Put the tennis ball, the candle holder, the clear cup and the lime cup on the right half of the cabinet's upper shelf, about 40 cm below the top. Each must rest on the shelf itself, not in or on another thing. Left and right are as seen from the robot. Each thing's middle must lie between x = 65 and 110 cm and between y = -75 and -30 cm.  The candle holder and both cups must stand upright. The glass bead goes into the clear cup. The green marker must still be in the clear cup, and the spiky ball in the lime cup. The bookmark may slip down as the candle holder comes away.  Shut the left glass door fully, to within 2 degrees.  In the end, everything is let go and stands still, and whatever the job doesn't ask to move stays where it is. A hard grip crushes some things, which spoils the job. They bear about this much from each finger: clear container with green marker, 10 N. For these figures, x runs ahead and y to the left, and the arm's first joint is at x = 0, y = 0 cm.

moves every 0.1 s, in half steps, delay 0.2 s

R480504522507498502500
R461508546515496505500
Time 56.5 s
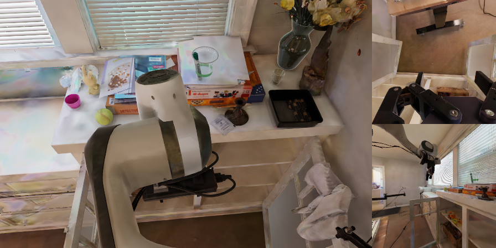C553 R496651304511597478401508486089e518570204

R441514567522494507500
R449512554517494507500
R444512558517496507500
R440512564520496508500
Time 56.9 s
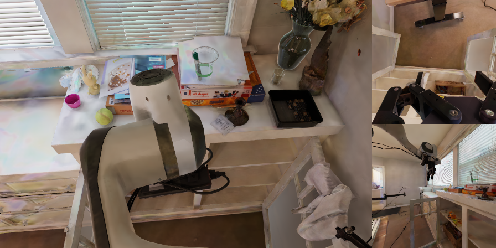C553 R492652309510598485402508484089e517570205

R433512574523496511500
R445510555518498509500
R443510556518498509500
R439510562520498510500
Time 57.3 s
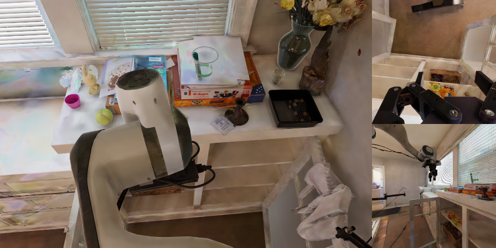C553 R485653317508599494402507481089e516571207

R430510573523496511500
R445510555516498509500
R443512556516498509500
R440512564519498510500
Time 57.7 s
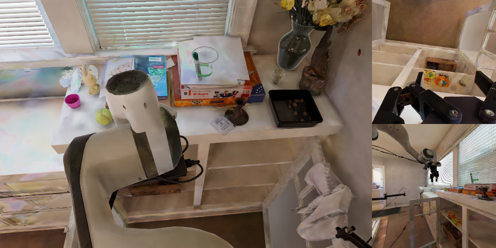C553 R478655326504600504403505478089e515571210

R430512573523498511500
R443508556516498509500
R442510559518498509500
R440510564520498510500
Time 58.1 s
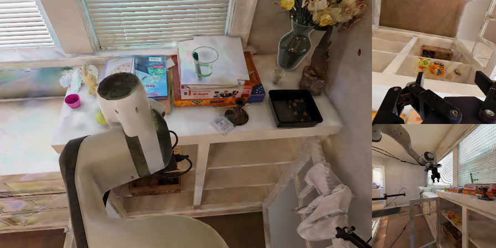C553 R469657335500599514403504475089e513572215

R433510574523496511500
R448510557518498509500
R447510559517498507500
R442510565520498508500
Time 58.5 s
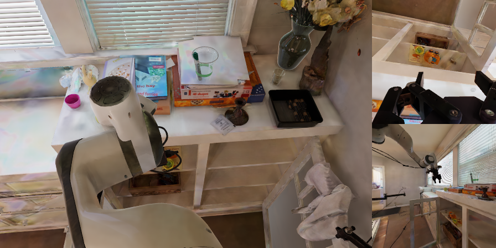C553 R462658342496597522404502473089e511573219

R435510576524496508500
R451508560519498506500
R450510562519496506500
R445510568521496505500
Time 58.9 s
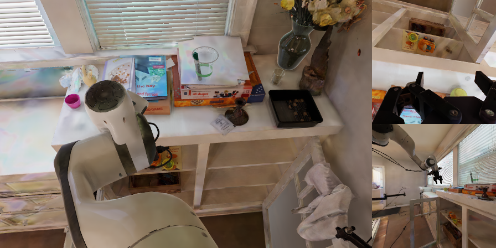C553 R453660352490594532404500470089e508575224

R436508578525496506500
R449508560518498504500
R447512561519496506500
R444510569522496507500
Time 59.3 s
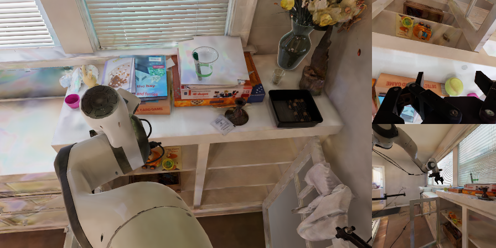C553 R446662360486590541405500468089e505578230

R441508574524496508500
R449508560519496506500
R453508555517498505500
R460504550517498505500
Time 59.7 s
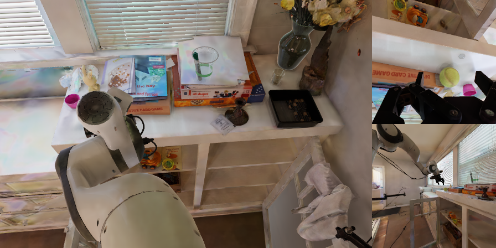C553 R438663369482585549406500465089e502581236

R463502547515498505500
R470502540514498504500
R475502536511500502500
R479500531510500503500
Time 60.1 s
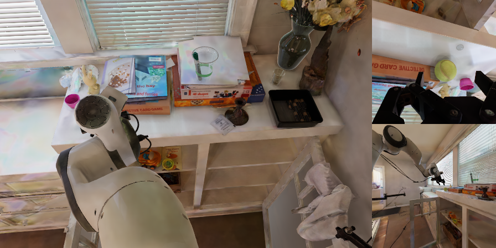C553 R432665375479582554407500463089e500585241

R482500527510500503500
R483500525510500503500
R485500524509500501500
R485500522509500501500
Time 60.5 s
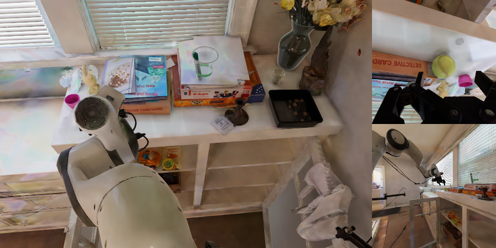C553 R429665378477579556408500462089e498587243

R488500519507500502500
R492498513
R495498510
R496496508
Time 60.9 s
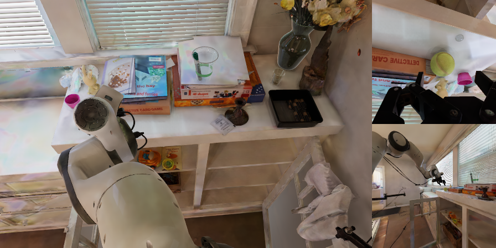C553 R428666380476578558408500461089e498588245

R498496507
R498498507
R499500504
hold
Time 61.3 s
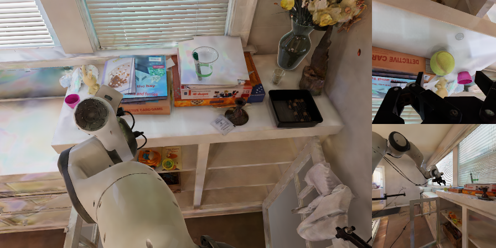C553 R427665381476577558408500461089e497589245

hold
hold
hold
hold
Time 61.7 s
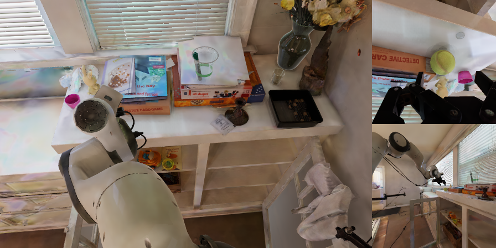C553 R427666381476577559408501462089e497589246

R493520522
R487540541
R484546544
R480554552
R480550552
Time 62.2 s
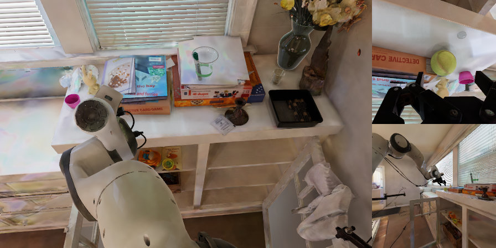C553 R427667382476577559408501462089e496590247

R481542549
R485532541
R487524534
R489520529
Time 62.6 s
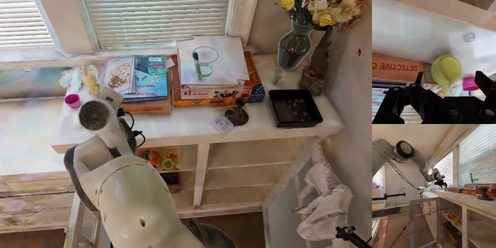C553 R424676389476577559407500462089e493598253

R492516524
R493516522
R494514519
R495514517
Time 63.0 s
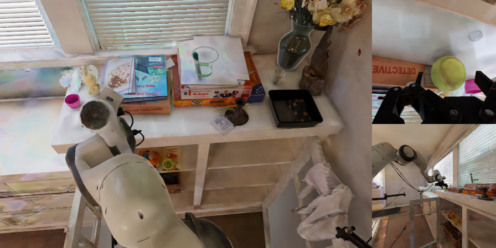C553 R423679393476577559407500462089e492602257

R495514517
R496512512
R499508509
R500504506
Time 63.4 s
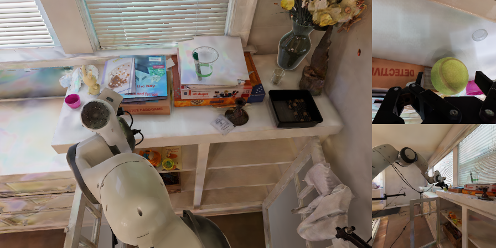C553 R422681395476577560407500462089e491604258

R503502503
hold
hold
hold
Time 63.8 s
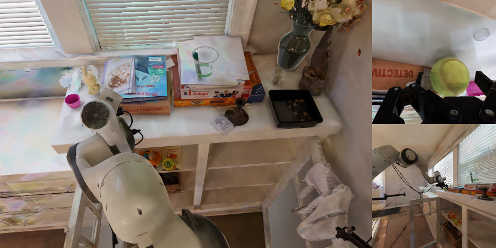C553 R421682396476576560407500462089e491606259

hold
hold
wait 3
R502500499497502499460
R502500499498502501460
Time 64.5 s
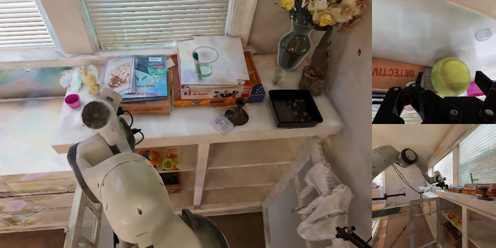C553 R422682396476576560408501462089e491606259

R500500500498502501460
R497500499498502501460
R499500498498502501460
R497500499500502500460
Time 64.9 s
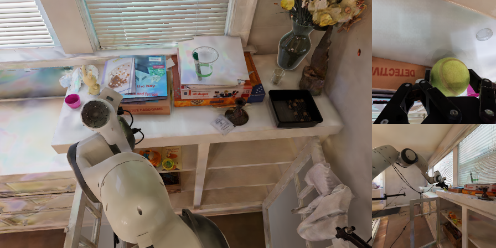C553 R422682396476577560408501462066e491606259

R502454487501502502460
R507410476501502502460
R508414476
R510432475
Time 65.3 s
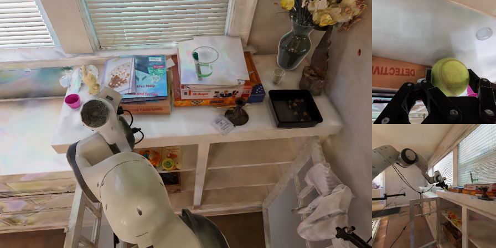C553 R422680396477577560408502462063e491605259

R508464474
R505490477
R505502477
R503502480
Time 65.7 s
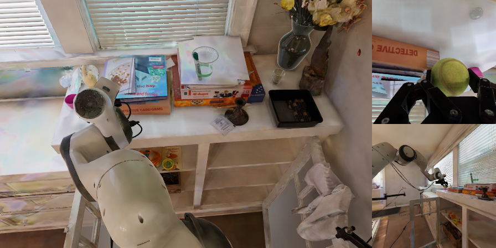C553 R422670396477576561407502462063e492601256

R504496482
R502492487
R501490491
R501494496
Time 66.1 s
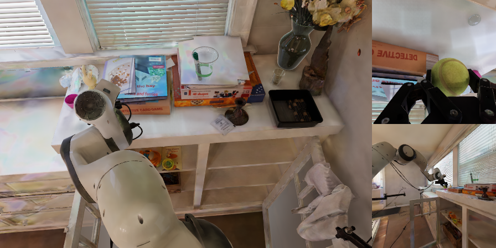C553 R423671394477577560407501462063e492601256

hold
hold
R498502505
R498502507
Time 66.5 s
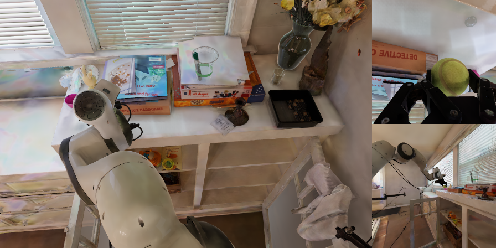C553 R423670392477577559407501462063e493599254

R498500507
R498500507
R498500507
R498502505
R498502505
R499504504
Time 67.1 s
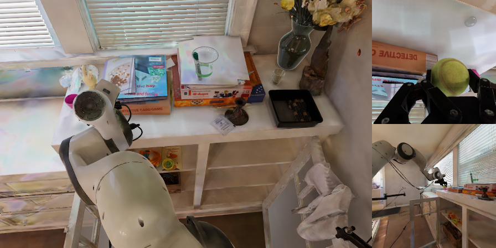C553 R423670392477577560407501463063e493599254

R499504504
R499502504
R499500504
R499498504
R499498504
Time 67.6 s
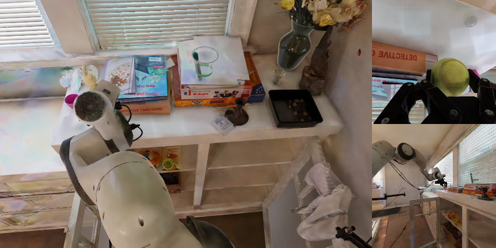C553 R423671393477577560407501463063e492599255

R499498503
R514500478
R530504453
R543508436499498498490
R558508412
R567504396
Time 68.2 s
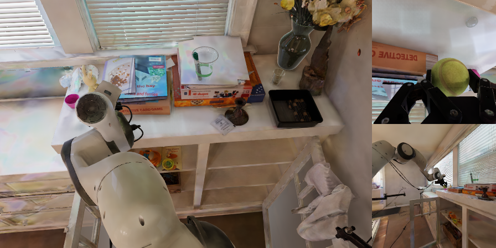C553 R424671392476576561407500462063e493598254

R572502386
R559500403
R563504402496496495490
R569508401
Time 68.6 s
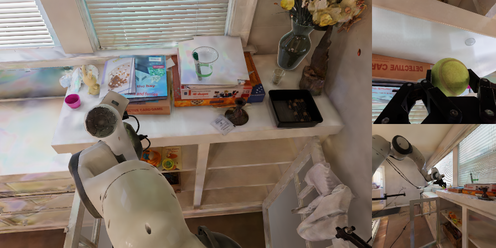C553 R430673383475576560407500462063e497592248

R576512397
R563508414501496496490
R567514419501496496490
R573520424
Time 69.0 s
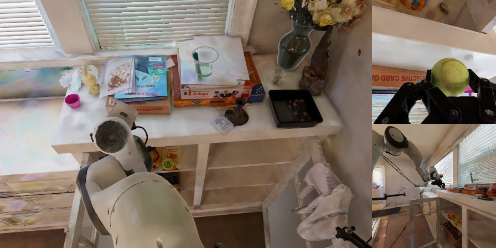C553 R437675374475576560407499463063e501585242

R584528424500498494490
R569522438
R571526449501500496490
R575532459501500496490
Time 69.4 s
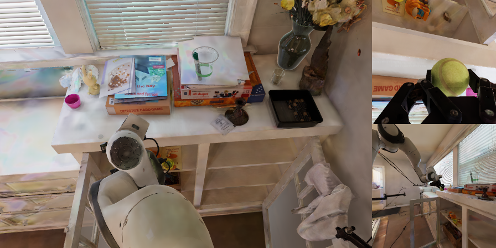C553 R445678367475576560407499463063e504582238

R587542465501502496490
R570532471
R568536476499502496490
R566538483499502496490
